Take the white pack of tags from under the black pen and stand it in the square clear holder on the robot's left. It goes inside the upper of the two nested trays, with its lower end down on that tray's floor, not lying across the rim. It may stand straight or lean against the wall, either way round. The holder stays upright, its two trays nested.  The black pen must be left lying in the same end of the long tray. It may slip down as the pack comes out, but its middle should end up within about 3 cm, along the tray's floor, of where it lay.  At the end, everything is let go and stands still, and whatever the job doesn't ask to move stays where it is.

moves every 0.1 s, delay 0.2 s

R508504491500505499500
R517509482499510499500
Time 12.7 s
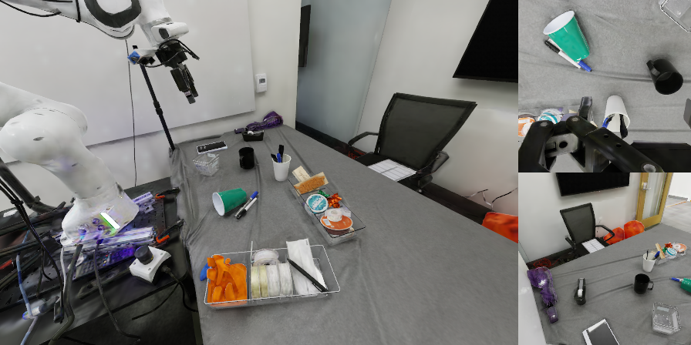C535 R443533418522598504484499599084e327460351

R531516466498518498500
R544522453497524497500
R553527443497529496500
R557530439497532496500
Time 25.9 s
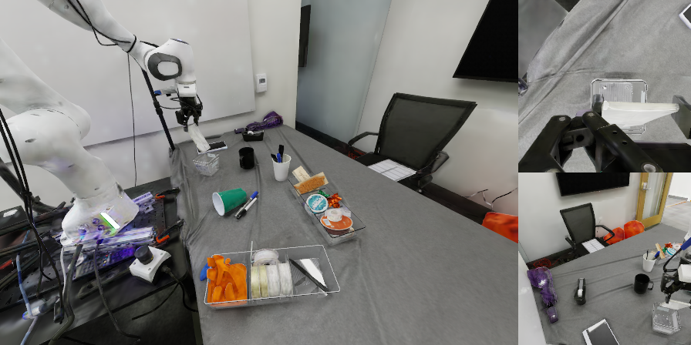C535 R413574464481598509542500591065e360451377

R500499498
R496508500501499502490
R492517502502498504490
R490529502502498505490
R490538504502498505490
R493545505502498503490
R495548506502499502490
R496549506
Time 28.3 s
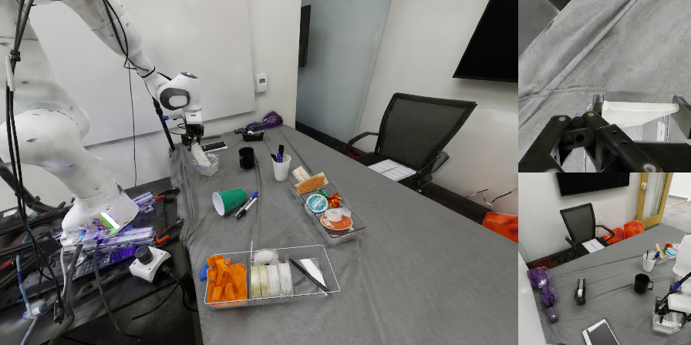C535 R408601465475596510540500592065e383455386

hold
hold
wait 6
R501498500500500500519
R501498500500500500519
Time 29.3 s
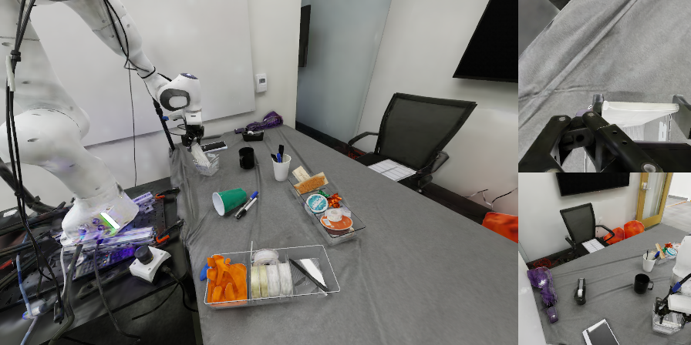C535 R408601465475596510540500592065e383455386

R501498500500500500519
R501498500500500500514
R500497500500500500505
R500497500
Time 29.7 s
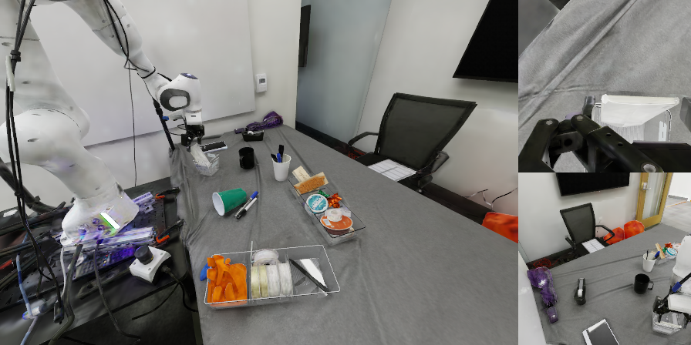C535 R409601465476596511540500592084e383455386

R500490499
R500483499
R501470498
R501459498
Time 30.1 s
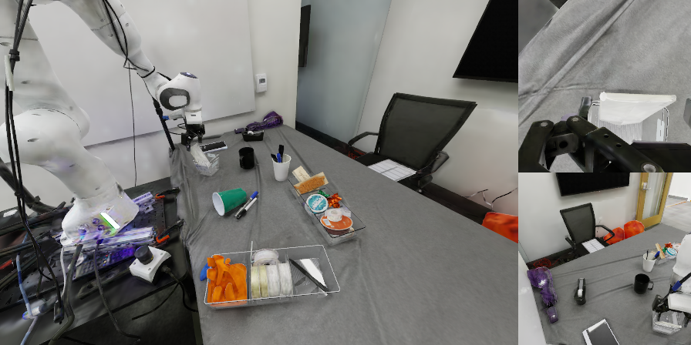C535 R409598465476597510540500592084e380454384

R502451498
R503447497
R503453497
R502461497
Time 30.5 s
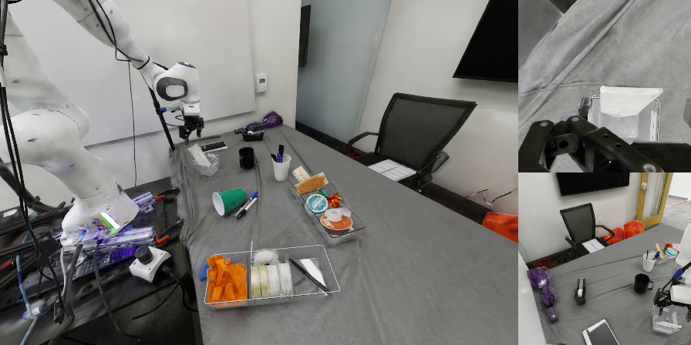C535 R410586465477597510541501591084e371452381

R500476498
R499488499502498503500
R498496500502498503500
R498499500502499503500
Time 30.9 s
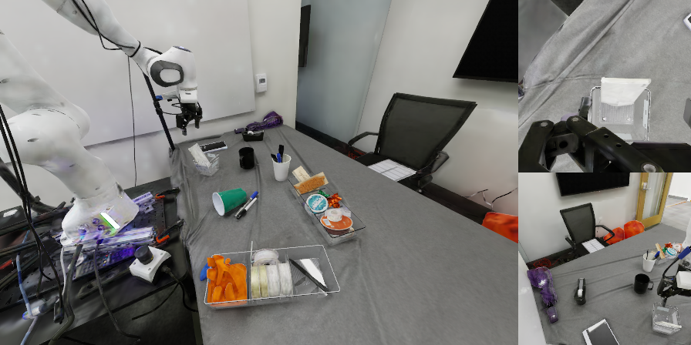C535 R411578464478597510541500591084e364451378

R498500500501499503500
R498500500501499503500
R498500500501499503500
hold
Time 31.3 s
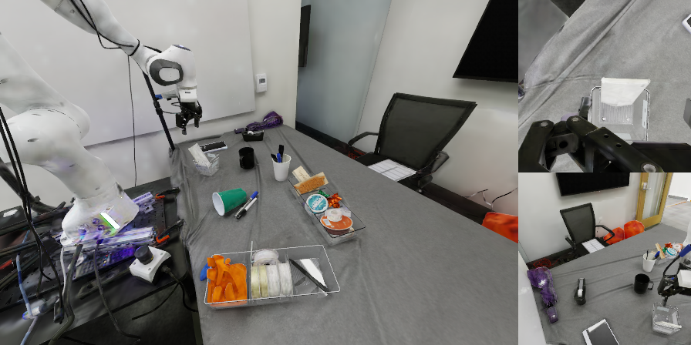C535 R411578464477597510540500592084e363451377

hold
hold
R500500502
R500500502
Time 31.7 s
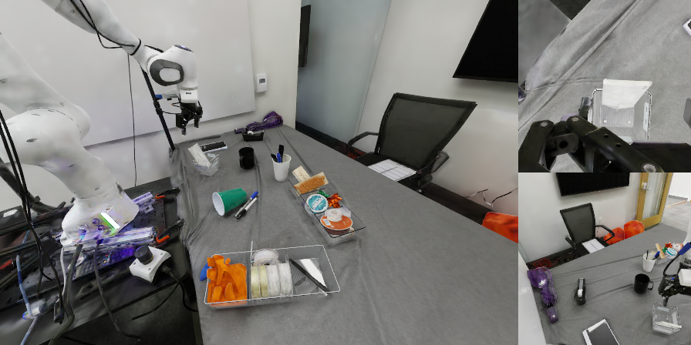C535 R411578464475596511539500592084e363451377

R500501502
hold
hold
hold
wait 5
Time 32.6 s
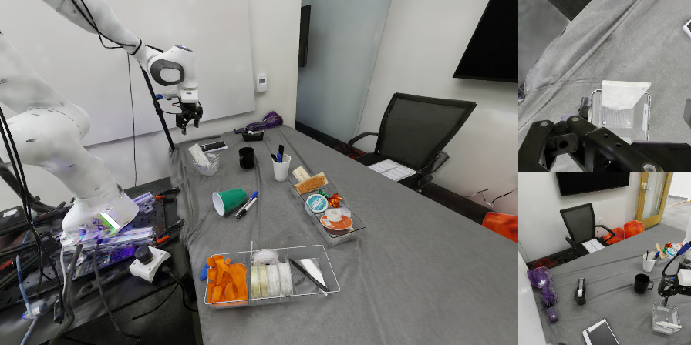C535 R410578464475596511539500592084e364451378

hold
hold
hold
hold
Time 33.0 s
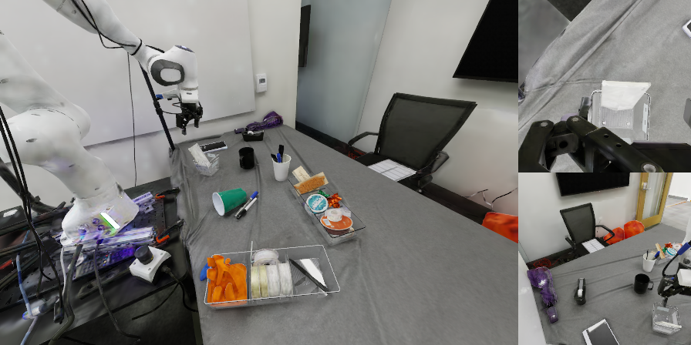C535 R410578464475596511539500592084e364451378

done
